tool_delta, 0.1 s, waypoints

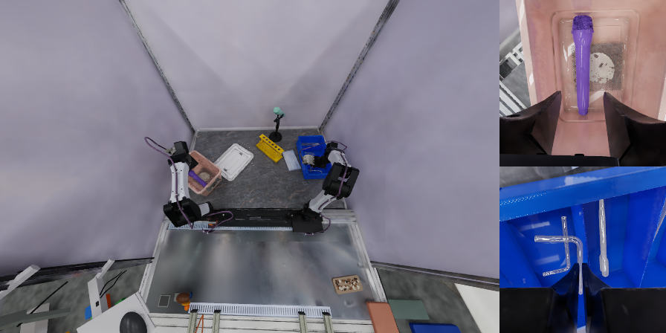R 442 886 491, -20 94 27, 10 -26 96, 5. L -405 756 417, -44 82 36, 64 1 77, 50. Camera 955, -3 87 49, 100 4 0

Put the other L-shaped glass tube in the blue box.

R496486516505502503495 L499501500500500500499
